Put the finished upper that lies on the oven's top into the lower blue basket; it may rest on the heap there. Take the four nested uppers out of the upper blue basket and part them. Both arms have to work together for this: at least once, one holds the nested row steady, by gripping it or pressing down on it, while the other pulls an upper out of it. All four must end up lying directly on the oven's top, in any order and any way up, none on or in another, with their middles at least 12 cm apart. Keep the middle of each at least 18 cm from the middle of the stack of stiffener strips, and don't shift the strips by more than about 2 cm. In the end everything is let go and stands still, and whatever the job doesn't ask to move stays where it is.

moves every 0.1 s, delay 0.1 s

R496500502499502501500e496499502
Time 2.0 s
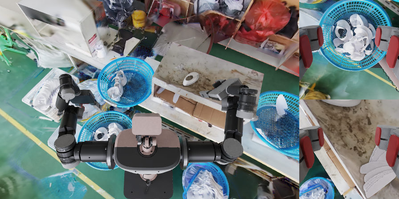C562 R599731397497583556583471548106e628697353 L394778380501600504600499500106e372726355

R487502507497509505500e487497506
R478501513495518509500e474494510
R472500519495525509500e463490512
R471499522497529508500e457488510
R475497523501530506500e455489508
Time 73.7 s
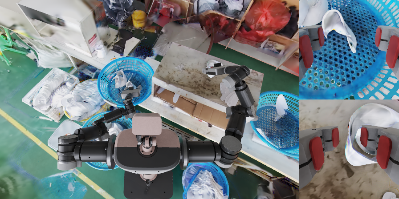C562 R609746448489576563599500517049e639712348 L464824457501570571599491508106e418757344

hold
hold
hold
hold
hold
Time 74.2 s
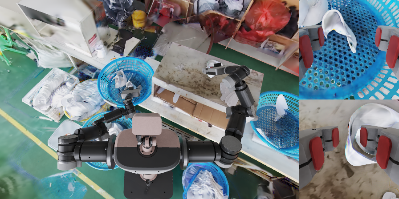C562 R609746448489576563599500517046e639712348 L464824457501570571599491508106e418757344

hold
R500494499500500500507
R500489497
R500486497e505485496
R501485497500500500506e506483495
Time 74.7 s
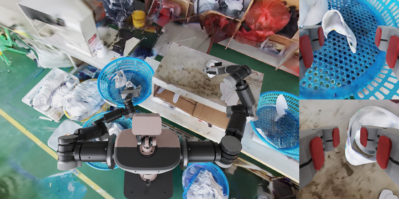C562 R609743447489576563598500517049e639710348 L464824457501570571599491508106e418757344

R502486496
R501487495501500500540
R501487494501500500540
R502487494500500500529
R501487494500500500518e503486495
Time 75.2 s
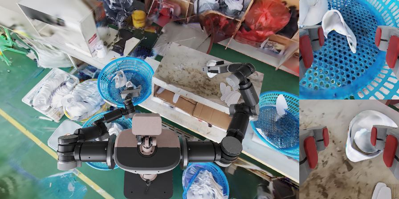C562 R609736445489576564598500517094e640704347 L464824457501570571599491508106e418757344

R501486494500500500507e504485494
R502490495
R501495498
hold
hold
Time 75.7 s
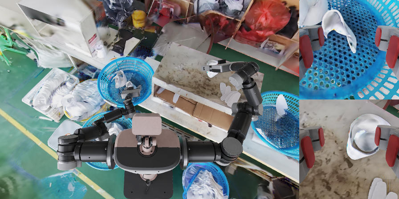C562 R609731443489576564598500518106e641699345 L464824457501570571599491508106e418757344

hold
R501493499501501500500e498497501
R503477493501504500500e491490504
R506459485502507500500e483481507
R507449478503509500500e479476507
R505450473502509500500e477473505
R503459474502507501500e480475502
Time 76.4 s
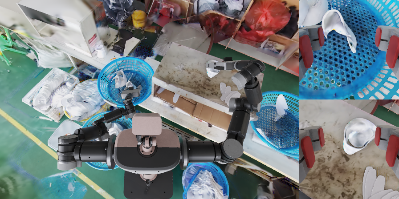C562 R614714434497575566600499505106e635692348 L464824457501570571599491508106e418757344

R501473482502504501500e487484501
R500491493e494494500
R498498500
hold
hold
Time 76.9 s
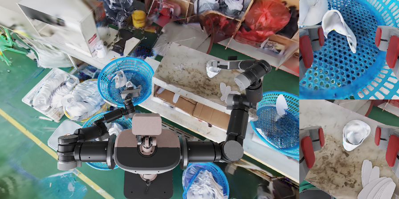C562 R614705428500574567600500500106e630686348 L464824457501570571599491508106e418757344

hold
L500505502499500501475
L500511505499501502475
L499512506499502502500
L498512506499502502500
L499507504
L500507504500500500493e506499498
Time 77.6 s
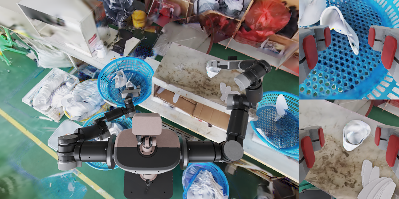C562 R614705428500574567600500500106e630686348 L464829460500571570600494506080e419755345

L500511506500500500495e508498498
L498514506
L498511504
L499509503499501501494
L498510503498502501500
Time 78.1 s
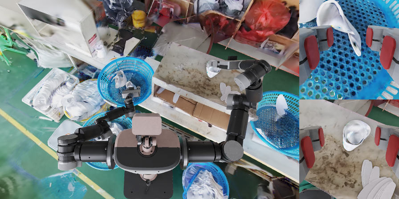C562 R614705428500574567600500500106e630686348 L464835462500572570600495505066e422753346

L498508503498502501505
L495503498497503502500
L494500495495505503500
L495501496496504502500
L496499497497503502496
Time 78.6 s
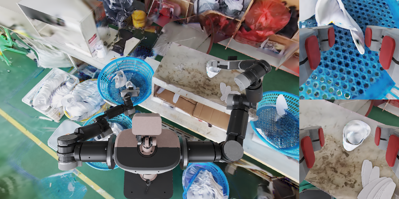C562 R614705428500574567600500500106e630686348 L462838461502576565600498499067e422750348

L495500495496503502495
L495500496496503501500
L496500498497503501500
L496500499497503501500
L496500499497502502500
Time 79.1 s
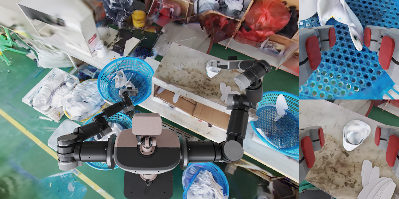C562 R614705428500574567600500500106e630686348 L459838459503580560600501493063e420749349

L496499499498502502500
L497499499498502501500e494497504
L497500499498502501500
L497499500
L497500499
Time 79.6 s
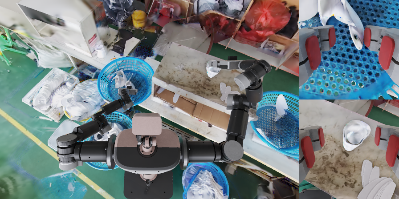C562 R614705428500574567600500500106e630686348 L457838459503583556599503489063e419746351

L497500499499501501494
L498500499498502501495
L498500499
L498499500499501500500
L498500499498502501500
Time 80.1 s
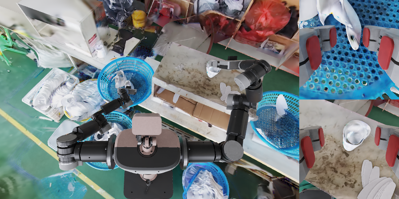C562 R614705428500574567600500500106e630686348 L456838458504584554599504487058e419745352

L498500499
L498499499499501501500
L498500500
L498500500499501500500
L498500499498502501500
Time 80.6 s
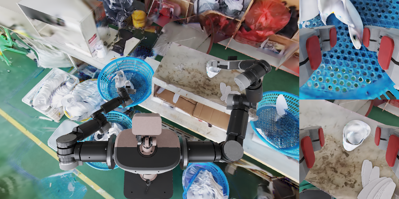C562 R614705428500574567600500500106e630686348 L455838458504585552599505485058e419743353

L498499499
hold
hold
hold
hold
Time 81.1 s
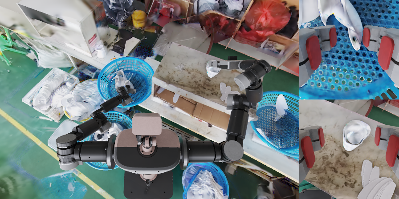C562 R614705428500574567600500500106e630686348 L454837458504586551598506483058e419742354

hold
hold
hold
hold
hold
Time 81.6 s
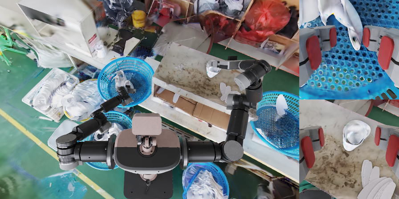C562 R614705428500574567600500500106e630686348 L454837458504586551598506483058e419742354

hold
hold
hold
hold
hold
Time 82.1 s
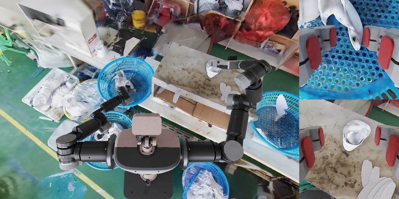C562 R614705428500574567600500500106e630686348 L454837458504586551598506483058e419742354

hold
hold
hold
hold
hold
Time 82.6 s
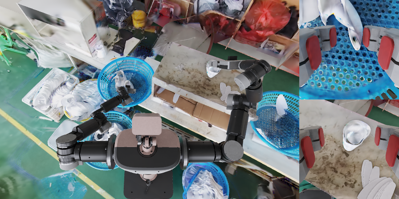C562 R614705428500574567600500500106e630686348 L454837458504586551598506483058e419742354

hold
hold
hold
hold
hold
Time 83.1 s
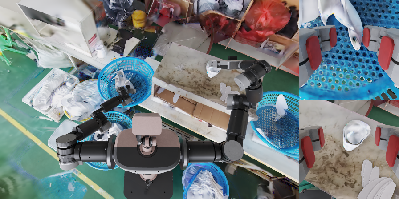C562 R614705428500574567600500500106e630686348 L454837458504586551598506483057e419742354

hold
hold
hold
hold
hold
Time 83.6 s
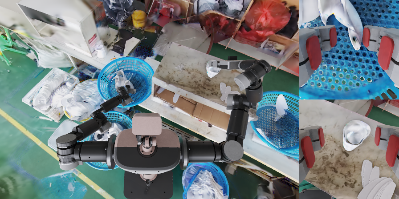C562 R614705428500574567600500500106e630686348 L454837458504586551598506483057e419742354

hold
hold
hold
hold
hold
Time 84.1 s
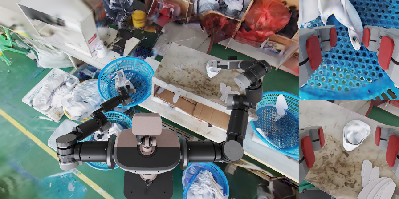C562 R614705428500574568600500500106e630686348 L454837458504586551598506483057e419742354

hold
hold
hold
hold
hold
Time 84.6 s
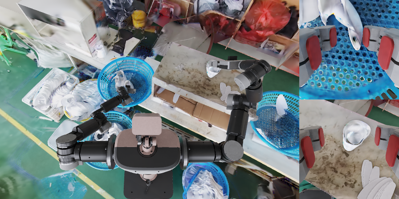C562 R614705428500574568600500500106e630686348 L454837458504586551598506483057e419742354

hold
hold
hold
hold
hold
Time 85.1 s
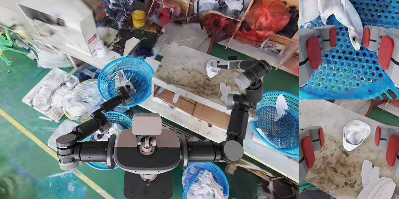C562 R614705428500574568600500500106e630686348 L454837458504586551598506483057e419742354

hold
hold
hold
hold
hold
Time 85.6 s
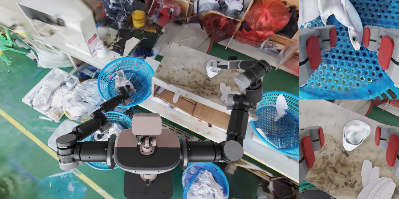C562 R614705428500574568600500500106e630686348 L454837458504586551598506483058e419742354

L501501503501498499500
L501501507503496498500
L501501507504496498500
L501502506504496499500
L501502506504496499500
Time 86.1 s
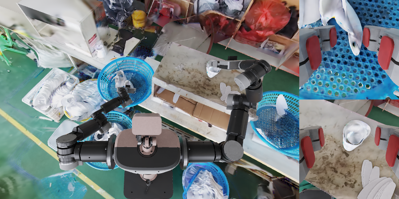C562 R614705428500574568600500500106e630686348 L455837461503583556599504489057e419743353

L502502507504496498500
L501502503502498499472
L500501500500500500471
hold
hold
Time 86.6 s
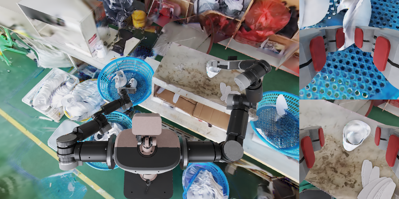C562 R614705428500574568600500500106e630686348 L455837463502581559600503493024e420744352

hold
hold
hold
hold
hold
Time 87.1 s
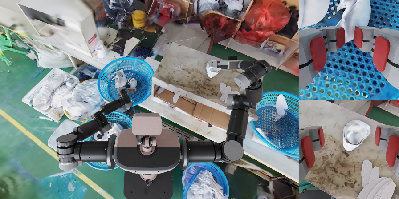C562 R614705428500574568600500500106e630686348 L455837463502581559600503493023e420744352

hold
hold
hold
hold
hold
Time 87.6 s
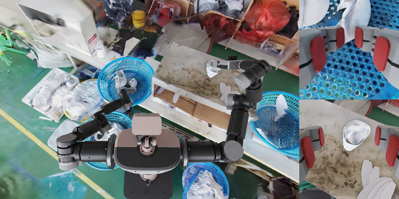C562 R614705428500574568600500500106e630686348 L455837463502581559600503493025e420744352

hold
hold
hold
hold
hold
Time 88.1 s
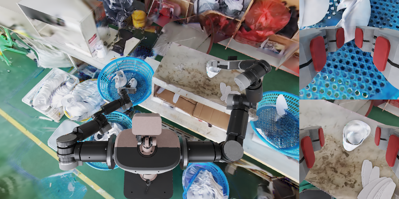C562 R614705428500574568600500500106e630686348 L455837463502581559600503493026e420744352

hold
hold
hold
hold
hold
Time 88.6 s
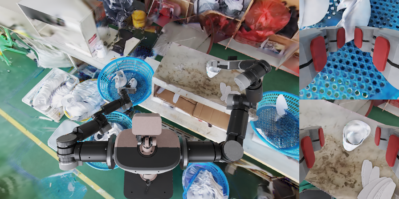C562 R614705428500574568600500500106e630686348 L455837463502581559600503493025e420744352

hold
hold
hold
L500500500500500500531
L500500500500500500533
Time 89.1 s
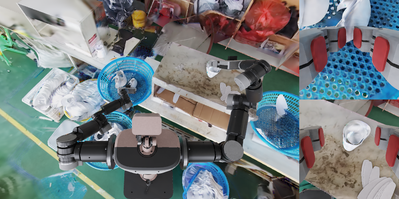C562 R614705428500574568600500500106e630686348 L455837463502581559600503493034e420744352

L500500500500500500508
hold
hold
hold
hold
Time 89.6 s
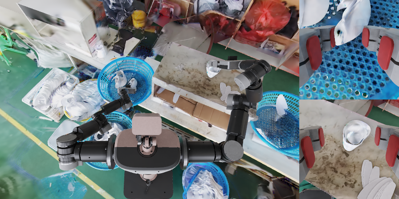C562 R614705428500574568600500500106e630686348 L455837463502581559600503493055e420744352

hold
hold
hold
hold
hold
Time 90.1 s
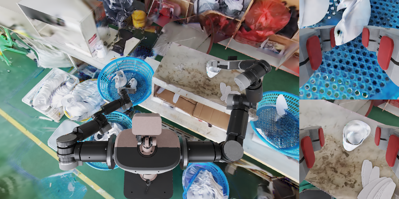C562 R614705428500574568600500500106e630686348 L455837463502581559600503493055e420744352

hold
hold
hold
hold
hold
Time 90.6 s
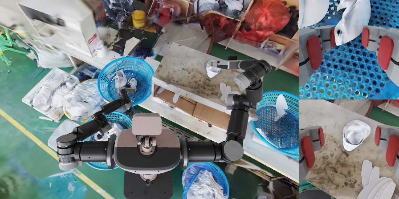C562 R614705428500574568600500500106e630686348 L455837463502581559600503493055e420744352

hold
hold
hold
hold
hold
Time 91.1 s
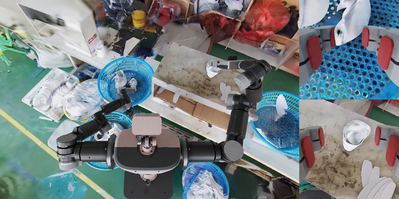C562 R614705428500574568600500500106e630686348 L455837463502581559600503493055e420744352

hold
hold
hold
L500500500500500500505
hold
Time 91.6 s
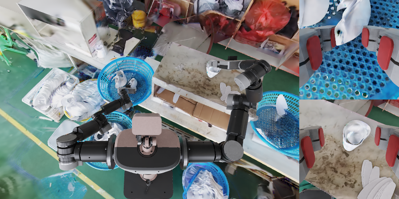C562 R614705428500574568600500500106e630686348 L455837463502581559600503493054e420744352

hold
hold
hold
hold
hold
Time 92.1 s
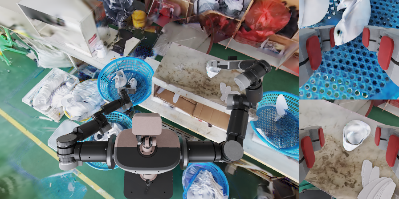C562 R614705428500574568600500500106e630686348 L455837463502581559600503493056e420744352

hold
hold
hold
hold
hold
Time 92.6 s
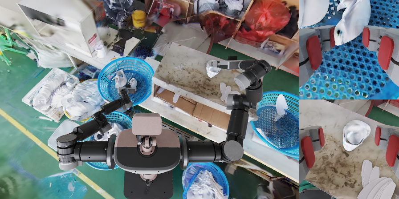C562 R614705428500574568600500500106e630686348 L455837463502581559600503493056e420744352

hold
hold
hold
hold
hold
